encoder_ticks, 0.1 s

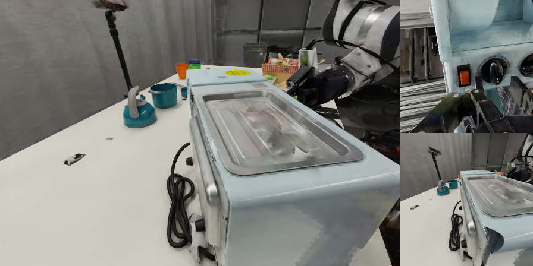R joints -11 25 -21 -152 102 95 101, 435 1 148, 66 72 -21, -19 -11 -97, 40. Camera 408 450 336, 40 -76 -51, -90 -44 -4
1924,2328,1811,322,3205,3125,3194,40

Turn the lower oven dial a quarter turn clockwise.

1918,2332,1811,326,3216,3119,3194,40
